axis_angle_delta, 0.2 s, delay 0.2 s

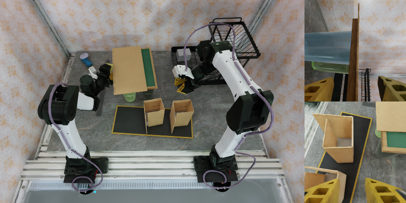R 291 -129 236, -14 68 -72, 98 19 0, 32. L 471 200 153, 87 -49 -3, 3 0 100, 55. Camera -131 -2 854, 49 -1 -87, -2 -100 0

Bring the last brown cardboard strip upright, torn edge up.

right position: 0.0 0.0 0.0; gripper: 3.3
left position: -0.3 0.0 0.0; rotation: 0.00 -0.40 -0.92 0.5; gripper: 5.6
